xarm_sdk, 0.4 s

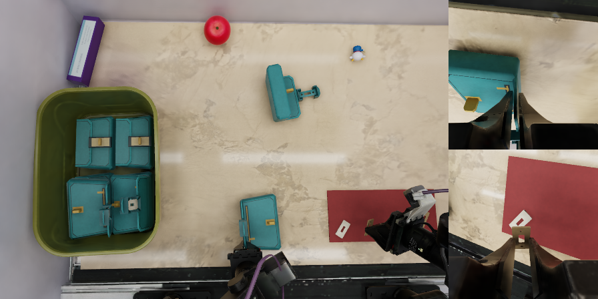R 196 -203 96, 42 41 -81, 16 -91 -38, 20. L 151 117 65, 6 -8 -99, -7 99 -9, 3. Camera 307 199 870, 12 -4 -99, -1 -100 4
right.set_servo_cartesian([196.4, -202.7, 95.6, -155.0, -26.4, -1.7])
right.set_gripper_position(195)
left.set_servo_cartesian([151.0, 116.7, 64.9, -174.9, 3.3, -175.7])
left.set_gripper_position(29)

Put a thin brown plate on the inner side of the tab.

right.set_servo_cartesian([208.9, -140.2, 115.7, -147.1, -42.8, 12.6])
right.set_gripper_position(0)
left.set_servo_cartesian([150.7, 116.7, 64.8, -174.9, 3.3, -175.7])
left.set_gripper_position(0)
